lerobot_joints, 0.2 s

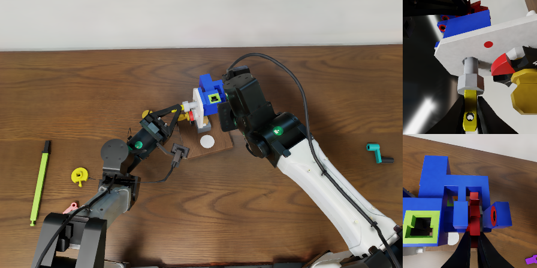R joints 33 93 87 -41 14 14, 401 -43 266, 69 16 -71, 23 -97 0, 7. L joints -9 91 31 68 37 97, 390 91 255, 70 -71 11, 23 7 -97, 11. Camera 50 42 932, 38 -1 -93, -3 -100 0
{"right_j1.pos": 33.0, "right_j2.pos": 93.4, "right_j3.pos": 87.1, "right_j4.pos": -40.8, "right_j5.pos": 13.6, "right_j6.pos": 14.3, "right_grip.pos": 8, "left_j1.pos": -9.3, "left_j2.pos": 90.9, "left_j3.pos": 31.0, "left_j4.pos": 67.7, "left_j5.pos": 36.5, "left_j6.pos": 96.9, "left_grip.pos": 12}

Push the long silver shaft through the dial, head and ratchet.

{"right_j1.pos": 32.8, "right_j2.pos": 93.1, "right_j3.pos": 86.6, "right_j4.pos": -40.6, "right_j5.pos": 11.5, "right_j6.pos": 13.1, "right_grip.pos": 0, "left_j1.pos": -9.5, "left_j2.pos": 91.3, "left_j3.pos": 31.3, "left_j4.pos": 66.9, "left_j5.pos": 36.7, "left_j6.pos": 96.0, "left_grip.pos": 0}
